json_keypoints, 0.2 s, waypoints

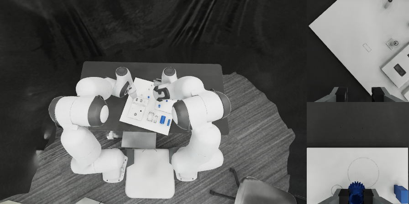R 495 -137 75, 1 -1 -100, -31 -95 1, 15. L 498 148 79, 0 0 -100, -86 -51 0, 28. Camera 39 -43 1177, 31 1 -95, -2 -100 -1
{"right": {"points": [494.2, -135.7, 195.1, 500.3, -120.1, 75.0, 489.6, -153.2, 75.2]}, "left": {"points": [498.3, 147.9, 199.2, 477.6, 135.9, 79.2, 518.9, 160.3, 79.2]}}

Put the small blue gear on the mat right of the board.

{"right": {"points": [509.8, -198.7, 194.0, 513.2, -189.7, 74.0, 507.1, -208.7, 74.1]}, "left": {"points": [498.1, 148.0, 199.3, 476.9, 135.7, 79.3, 519.3, 160.6, 79.3]}}
